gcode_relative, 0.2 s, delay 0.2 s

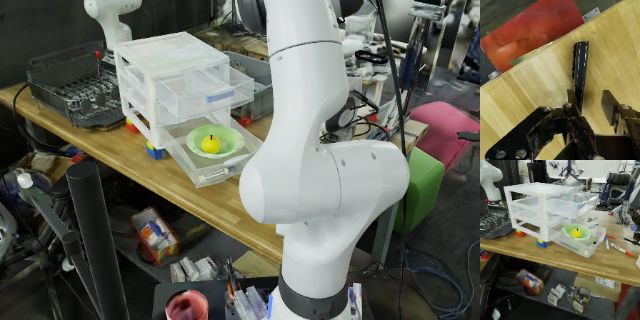R 500 -182 24, -3 0 -100, -23 97 0, 29. Camera -531 169 793, 84 -7 -54, -8 -100 0

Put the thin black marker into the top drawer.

G91 G1 X0.5 Y-0.3 Z0.1 A0.0 B0.0 C-0.3 S29.7
